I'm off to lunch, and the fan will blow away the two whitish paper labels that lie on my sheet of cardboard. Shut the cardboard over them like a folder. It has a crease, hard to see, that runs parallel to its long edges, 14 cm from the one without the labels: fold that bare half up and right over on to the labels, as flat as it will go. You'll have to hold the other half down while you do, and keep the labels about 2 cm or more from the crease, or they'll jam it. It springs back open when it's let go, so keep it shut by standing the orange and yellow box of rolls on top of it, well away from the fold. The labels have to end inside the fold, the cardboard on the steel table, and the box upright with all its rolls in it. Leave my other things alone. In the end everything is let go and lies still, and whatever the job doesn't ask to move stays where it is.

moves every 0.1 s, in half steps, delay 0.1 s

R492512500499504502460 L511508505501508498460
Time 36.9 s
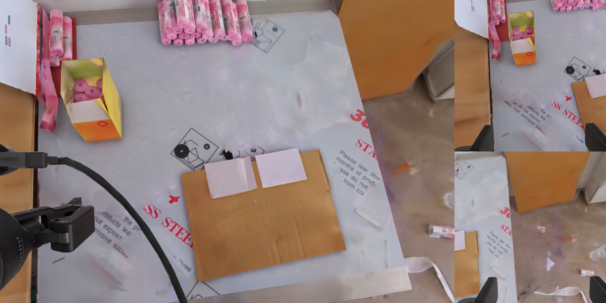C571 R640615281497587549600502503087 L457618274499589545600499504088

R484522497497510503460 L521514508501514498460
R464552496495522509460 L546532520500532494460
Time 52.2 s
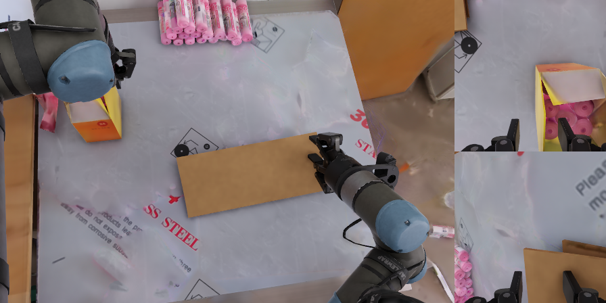C571 R569707328479570568510571430043 L457677343500600500401500487041

L500512500500500500460
L499504502500500500461
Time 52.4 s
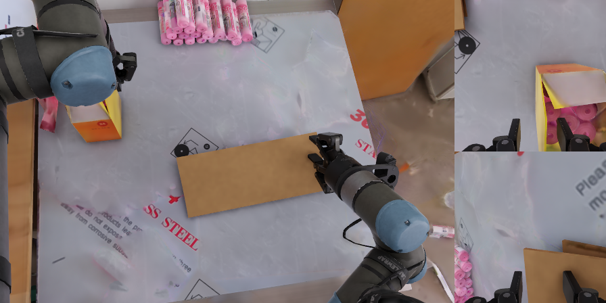C571 R569707328479570568510571430043 L457678343500600500401500487024

L499502502500500500476
L499502502500500500491
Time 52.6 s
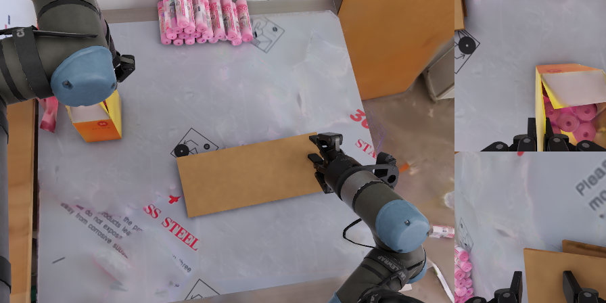C571 R569707328479570568510571430043 L457678343500600500401500487006

L499502502
hold
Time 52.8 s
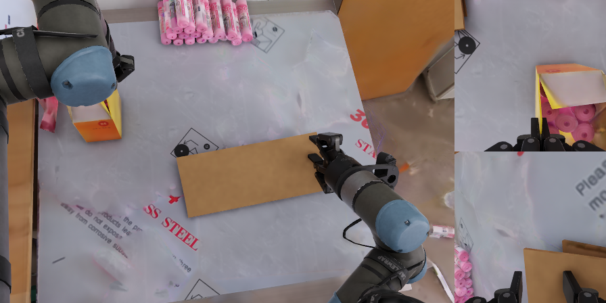C571 R569707328479570568510571430043 L457678343500600500401500487003

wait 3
L500492500
L500480500
L500458500
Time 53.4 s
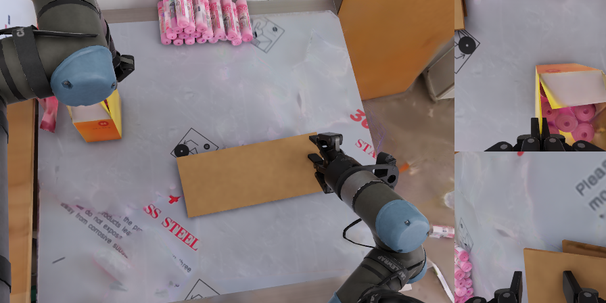C571 R569707328479570568510571430043 L457678343501600500401500487003

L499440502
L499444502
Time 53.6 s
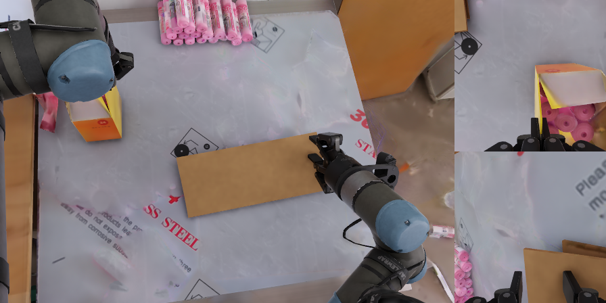C571 R569707328479570568510571430043 L457674343501600500401501487003

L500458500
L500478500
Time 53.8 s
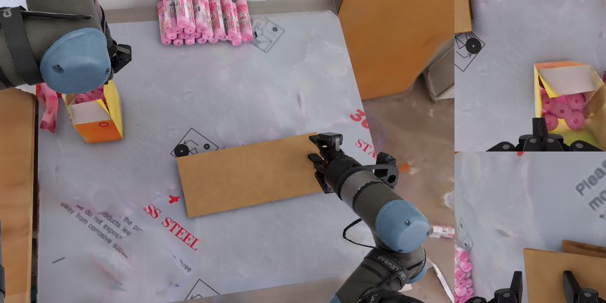C571 R569707328479570568510571430043 L457670343500600500401500487000

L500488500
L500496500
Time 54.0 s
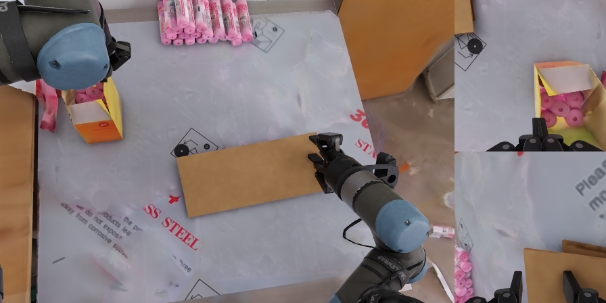C571 R569707328479570568510571430043 L457668343500600500401500487000

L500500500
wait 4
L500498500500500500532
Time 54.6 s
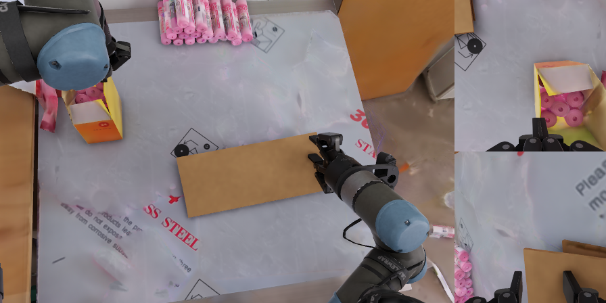C571 R569707328479570568510571430043 L457668343500600500401500487000

L500498500500500500532
L500498500500500500531
